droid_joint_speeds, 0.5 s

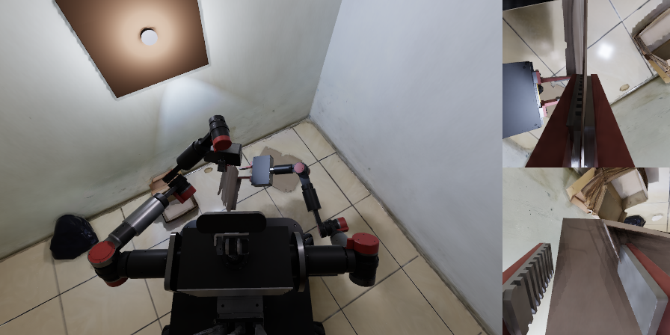R joints 132 -89 -105 -58 72 74 97, 465 -1 339, 15 90 -42, -98 8 -17, 40. L joints -159 -120 132 -74 -44 134 114, 382 58 546, -1 1 -100, 17 99 0, 1. Camera -129 -40 1490, 48 -1 -88, -2 -100 0

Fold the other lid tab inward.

[0.02, -0.01, 0.02, 0.06, -0.01, 0.00, 0.14, 0.44, 0.00, 0.00, 0.00, 0.00, 0.00, 0.00, 0.00, 1.00]
